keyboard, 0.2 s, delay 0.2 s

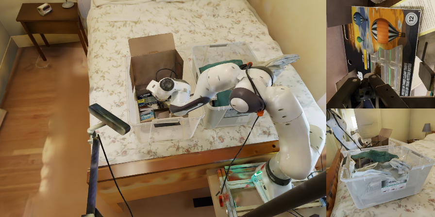R -35 1102 828, -17 90 40, 21 43 -88, 56. Camera 1103, 0 82 57, 100 0 0

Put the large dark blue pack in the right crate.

> x40
